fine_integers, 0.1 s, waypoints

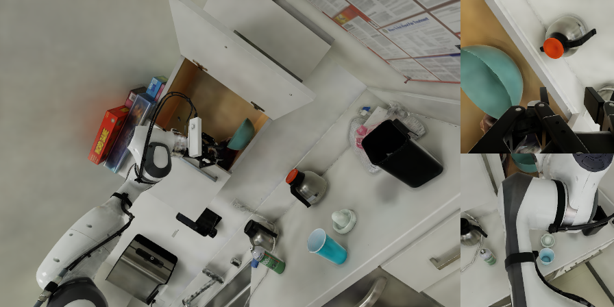R 678 33 581, 59 19 -78, -80 24 -55, 45. Camera 106 -657 632, 65 75 -9, 37 -43 -82
67763,3334,58123,-16029,19177,-3263,4480

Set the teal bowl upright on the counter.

74714,5177,59203,-18164,18190,-4316,4487
